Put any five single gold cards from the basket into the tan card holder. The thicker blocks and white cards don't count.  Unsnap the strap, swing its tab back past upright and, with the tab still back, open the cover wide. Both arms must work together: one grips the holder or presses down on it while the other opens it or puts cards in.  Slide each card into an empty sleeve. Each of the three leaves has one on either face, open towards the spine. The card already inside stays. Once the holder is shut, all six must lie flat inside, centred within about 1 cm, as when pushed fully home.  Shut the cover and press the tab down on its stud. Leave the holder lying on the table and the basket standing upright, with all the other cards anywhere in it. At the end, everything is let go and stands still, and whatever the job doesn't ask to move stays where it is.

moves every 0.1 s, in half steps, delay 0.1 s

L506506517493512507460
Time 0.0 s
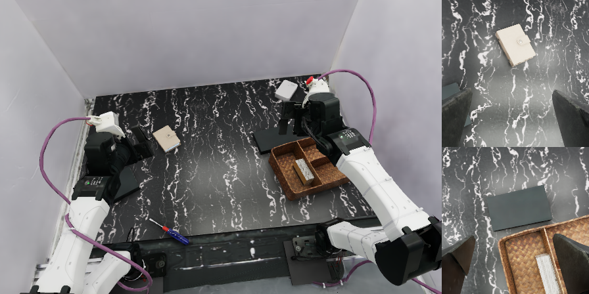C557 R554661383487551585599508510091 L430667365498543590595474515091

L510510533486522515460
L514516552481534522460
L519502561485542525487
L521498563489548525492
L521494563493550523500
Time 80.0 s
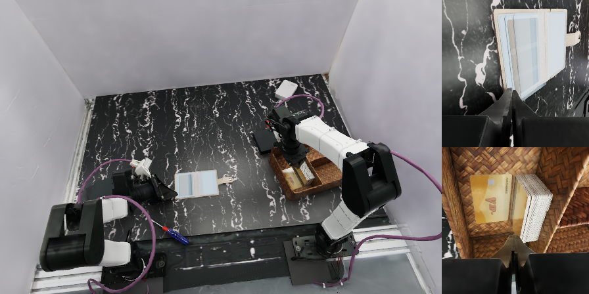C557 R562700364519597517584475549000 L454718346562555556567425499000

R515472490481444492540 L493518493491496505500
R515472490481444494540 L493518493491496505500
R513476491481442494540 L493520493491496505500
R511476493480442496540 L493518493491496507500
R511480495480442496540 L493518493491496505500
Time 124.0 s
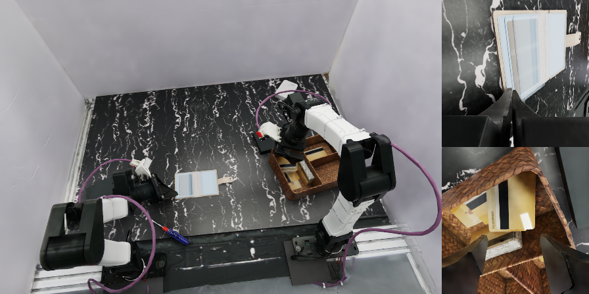C557 R558701374481598502515500599062 L454718346562554556567425498000

L493518489491498505500
L493518489491498505500
R500512502 L493518489491498505500
R502520502 L493518489491498505500
R502528502 L493518489491498505500
R502526502 L493518489491498505500
R502530500 L493518489491498505500
R502530498 L493518489491498505500
R504534496 L493518489491498505500
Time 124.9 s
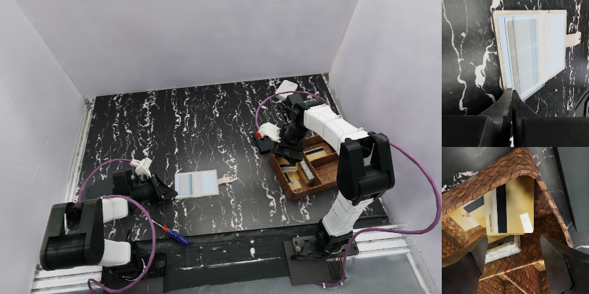C557 R558703375481598503515500599062 L454718346562554556567425498000

R504534496 L493518489491496505500
R504534498 L493518489491498505500
R502526498 L493518489491498505500
R502522498 L493518489491498505500
R504516496 L493518489491498505500
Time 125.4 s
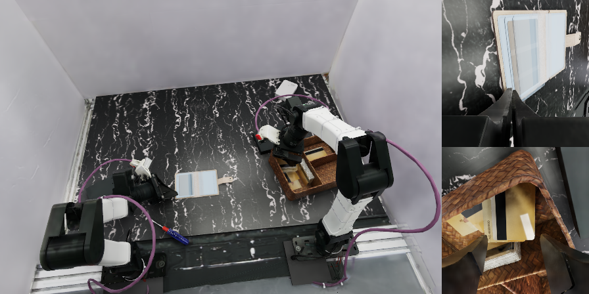C557 R558706375481598503515500599062 L454718346562554556567425498000

R504516496 L493518489491498505500
R505516494 L493520489491496505500
R505516494 L493520489491498505500
R503512494 L493518489491498505500
R502506500 L493518489491498505500
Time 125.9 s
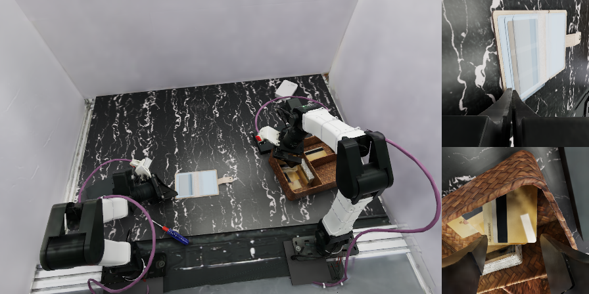C557 R558708374481598502515501599062 L454718346562554556567425498000

L493518489491496505500
L493518489491498505500
L493518489491498505500
L493518489491498505500
L493518489491498505500
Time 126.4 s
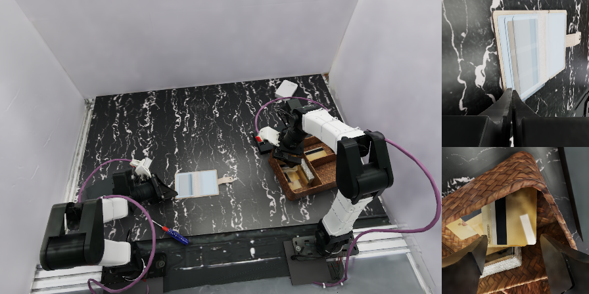C557 R558708374480598503515500599062 L454718346562554556567425498000

R500506498 L493518489491498505500
R498510498 L493518489491498505500
R498516498 L493518489491498505500
R498518500 L493518489491498505500
R500520502 L493518489491498505500
R500518502 L493518489491498505500
R500512504 L493518489491498505500
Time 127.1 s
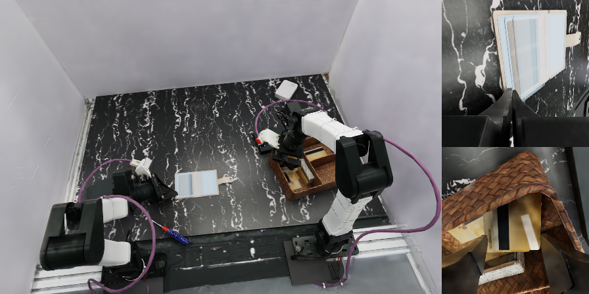C557 R558711373481598502515501599062 L454718346562554556567425498000

R500506504 L493518489491498505500
R499502506 L493518489491498505500
L493518489491498505500
L493518489491498505500
L493518489491498505500
L493518489491498505500
L493518489491498505500
L493518489491498505500
L493518489491498505500
L493518489491498505500
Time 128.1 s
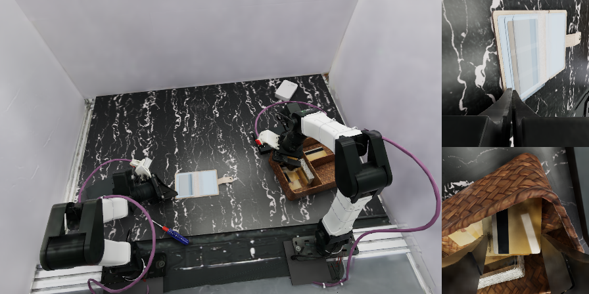C557 R558712373481598502515501599062 L454718346562554556567425498000

L493518489491496505500
L493518489491498505500
L493518489491498505500
R498500502502500500484 L493518489491498505500
R498500502502500500484 L493518489491498505500
R498498500502500500488 L493518489491498505500
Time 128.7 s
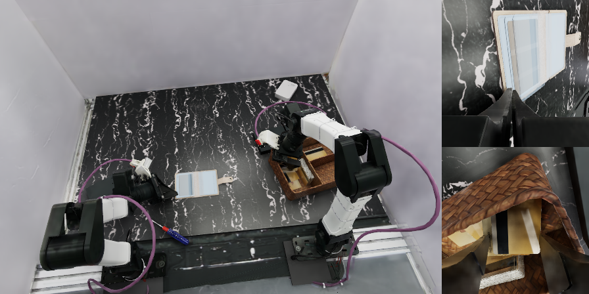C557 R558713374481598503514500599047 L454718346562554556567425498000

R500498496 L493518489491498505500
R503498494 L493520489491498505500
R503498494 L493518489491498505500
R501498494 L493518489491498505500
R501498494 L493518489491498505500
R501498494 L493518489491498505500
R501498494 L493518489491498505500
R500496496 L493518489491498505500
R500496498 L493518489491498505500
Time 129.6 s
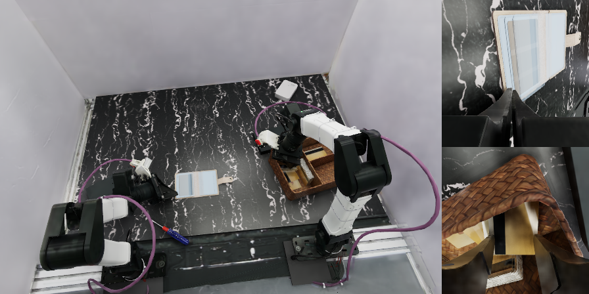C557 R558713374481598503514500599046 L454718346562554556567425498000

R500496498 L493518489491498505500
R500496498 L493518489491498505500
R500496498 L493518489491498505500
R500496498 L493518489491498505500
R500496498 L493518489491498505500
L493520489491498505500
L493518489491498505500
L493518489491498505500
L493518489491498505500
R500498500500500500520 L493518489491498505500
